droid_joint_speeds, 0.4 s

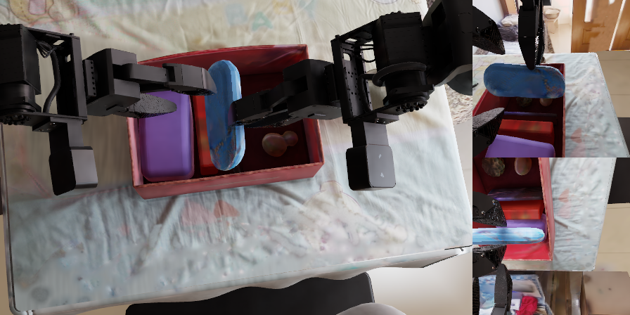R joints -58 -47 65 -99 24 -42 51, 403 -13 218, 3 65 -76, 2 76 65, 25. L joints -58 44 -58 -82 -24 -59 -48, 438 46 231, -2 -70 -71, 1 71 -70, 75. Camera 200 24 1014, 19 -3 -98, -14 -99 0

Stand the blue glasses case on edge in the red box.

[-0.53, 0.65, 0.46, 0.20, -0.23, 0.57, 1.48, 0.87, -0.19, 0.43, -0.09, -0.02, 0.31, -0.29, -0.38, 0.17]
